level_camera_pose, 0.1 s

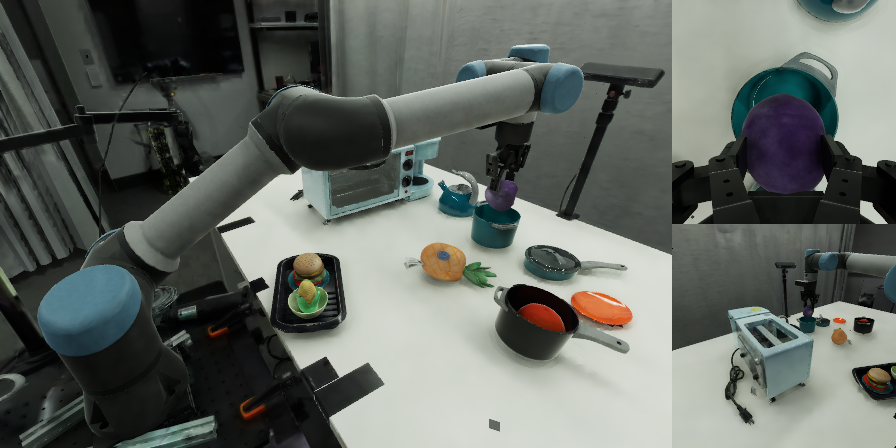R 401 343 769, 1 100 1, 85 -1 53, 49. Camera 512, -2 50 87, 100 5 0
R600586442501600501585499553049

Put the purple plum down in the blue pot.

R600589442501600501585499553028
